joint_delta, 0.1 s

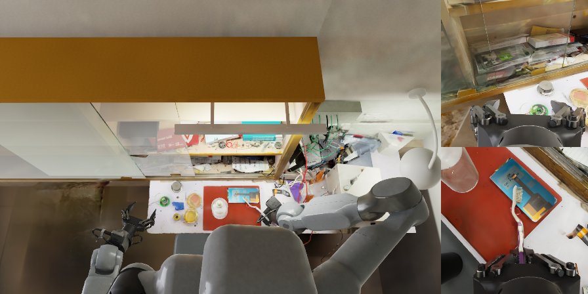R joints 24 43 -115 116 93 -17 27, 305 -158 38, 18 20 -96, 76 -65 0, 10. L joints 114 -63 -51 -116 -19 13 18, 297 332 127, 79 -20 -58, -27 -96 -3, 89. Camera 39 10 1448, 37 2 -93, 5 -100 0

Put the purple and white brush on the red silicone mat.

R479557493508455493500490
